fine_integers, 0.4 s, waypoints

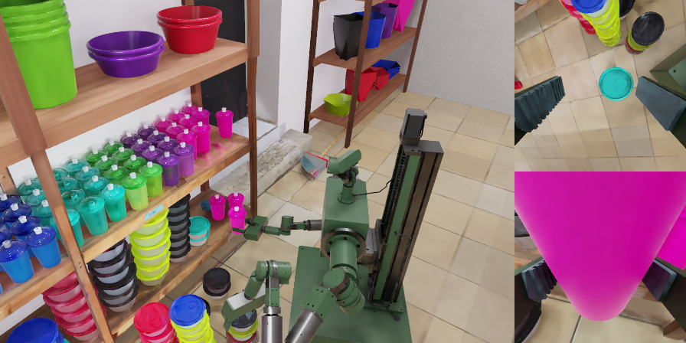R 600 -319 82, 96 -22 -15, -22 -97 0, 76. L 416 469 385, 28 -2 -96, -66 -73 -18, 86. Base. Head -33 28. Camera 212 1239 1535, 15 -81 -56, -98 -18 0
60046,-31946,8234,22648,-2585,19423,7561,41646,46948,38485,-28125,11124,-4089,8596,0,0,0,-5756,4887

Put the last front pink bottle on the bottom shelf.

64725,-33441,5545,22624,-2548,19379,3437,41646,46935,38482,-28130,11121,-4085,8593,0,0,0,-5746,4875
